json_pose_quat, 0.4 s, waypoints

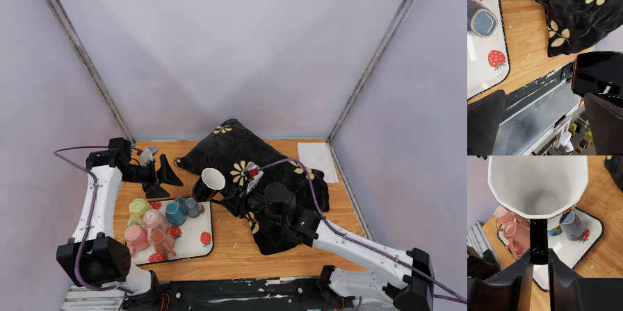R 228 45 288, 53 82 -20, 72 -56 -41, 14. L 291 227 261, 24 -69 -68, 8 -68 73, 85. Camera -66 33 891, 62 -3 -79, -4 -100 1
{"right": {"position": [0.228, 0.045, 0.288], "rotation": [0.416, -0.743, -0.216, -0.478], "gripper": 0.014}, "left": {"position": [0.291, 0.227, 0.261], "rotation": [0.390, 0.912, 0.087, 0.096], "gripper": 0.085}}

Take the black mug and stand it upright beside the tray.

{"right": {"position": [0.206, 0.011, 0.224], "rotation": [0.281, -0.805, -0.220, -0.473], "gripper": 0.000}, "left": {"position": [0.282, 0.243, 0.226], "rotation": [0.270, 0.960, 0.052, 0.050]}}
